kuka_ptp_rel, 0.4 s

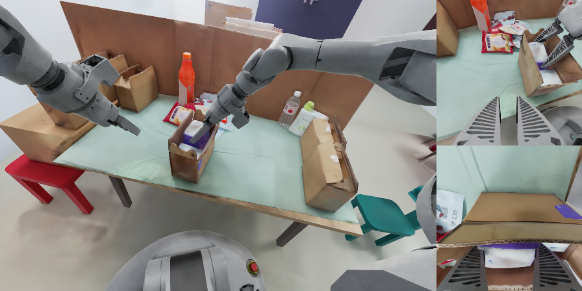R joints 52 -52 -111 -99 -103 43 -22, 581 -84 146, 24 46 -85, -88 48 1, 103. L joints -92 64 142 -126 -119 42 16, 506 137 236, 41 -33 -85, -62 -78 0, 34. Base. Head -15 45. Camera 45 11 603, 68 -24 -69, -22 -97 12

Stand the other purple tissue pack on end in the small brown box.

R: PTP_REL {A1 0.01, A2 0.90, A3 -3.35, A4 0.72, A5 0.35, A6 -3.26, A7 1.12}
R: GRIP(65.2)
L: GRIP(34.2)
